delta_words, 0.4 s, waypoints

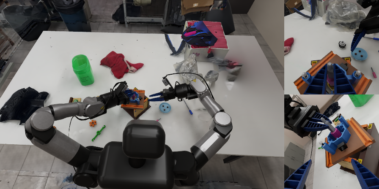R 53 867 544, -96 28 -5, 14 64 76, 80. L -64 843 573, 69 42 58, 64 0 -77, 12. Camera 1051, 0 83 55, 100 0 0

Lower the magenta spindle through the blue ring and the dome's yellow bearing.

R right 0 open 1 L down 7 near 1 tipaway 0 close 12
